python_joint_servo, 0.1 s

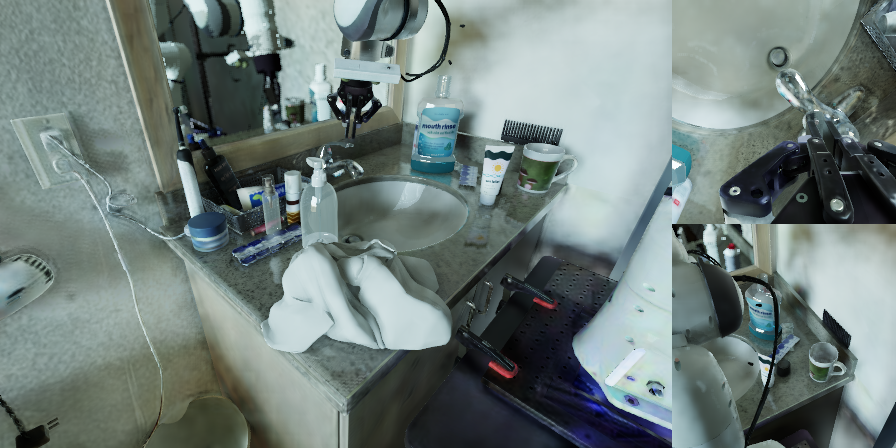R joints -2 16 -7 -110 3 134 33, 644 -92 150, 14 0 -99, 70 70 10, 12. Camera 85 544 382, 60 -62 -51, -72 -69 0
arm.servo_j([-0.032, 0.274, -0.122, -1.922, 0.061, 2.338, 0.580])
arm.gripper.move(0.012)

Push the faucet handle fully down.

arm.servo_j([-0.028, 0.111, -0.132, -1.986, 0.027, 2.233, 0.609])
arm.gripper.move(0.053)
